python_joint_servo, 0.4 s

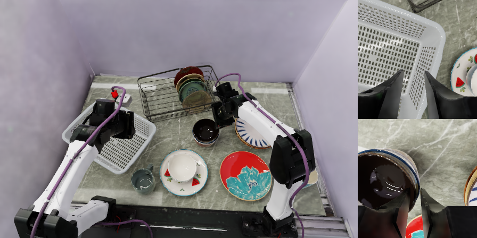R joints 24 110 90 -47 -2 11, 383 -118 104, 36 19 -92, 27 -96 -9, 18. L joints -8 64 58 -40 7 -2, 292 245 191, 67 -21 -71, -19 -97 11, 36. Camera -122 24 903, 55 3 -83, 5 -100 -1
right.servo_j([0.427, 1.913, 1.573, -0.813, -0.027, 0.187])
right.gripper.move(0.018)
left.servo_j([-0.132, 1.110, 1.011, -0.695, 0.122, -0.031])
left.gripper.move(0.036)

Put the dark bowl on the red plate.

right.servo_j([0.428, 1.907, 1.581, -0.815, -0.026, 0.187])
right.gripper.move(0.015)
